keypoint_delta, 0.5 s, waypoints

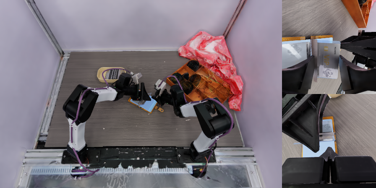R 58 912 491, -77 37 53, 57 0 82, 0. L 17 923 486, 83 53 18, 56 -76 -34, 56. Camera 966, -1 87 49, 100 2 0

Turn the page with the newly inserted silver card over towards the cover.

R498505504499500500499500500 L500500500506492496494508504
